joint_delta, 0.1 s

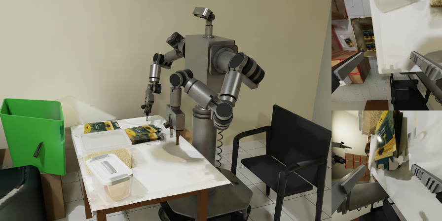R joints 129 -30 -20 88 25 34 -95, 284 -310 90, 28 86 -43, 14 -48 -86, 78. L joints -127 -59 133 -115 -52 115 -54, 383 432 251, 2 -1 -100, -4 -100 1, 78. Camera 905 1739 908, -32 -88 -34, -94 34 0

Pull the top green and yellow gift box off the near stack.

R501500496501500504502499 L500500500500500500500499
